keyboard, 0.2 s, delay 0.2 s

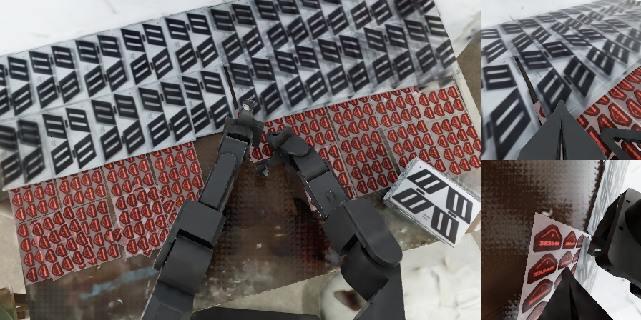R 81 1361 464, -50 64 59, -42 -77 48, 0. L 28 1349 518, 26 58 77, 95 0 -32, 0. Camera 1373, 0 96 28, 100 0 0

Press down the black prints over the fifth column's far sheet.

R> r1
